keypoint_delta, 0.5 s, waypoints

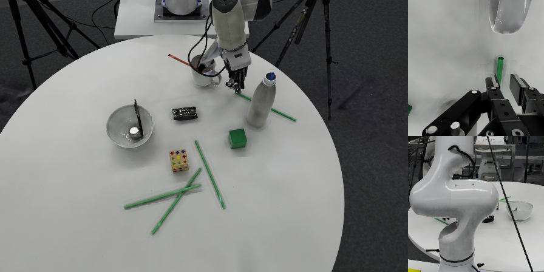R 130 789 594, 22 97 -12, 51 0 86, 22. Camera 828, -1 89 45, 100 1 0

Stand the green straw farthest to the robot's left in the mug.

R504531497502500504498500496
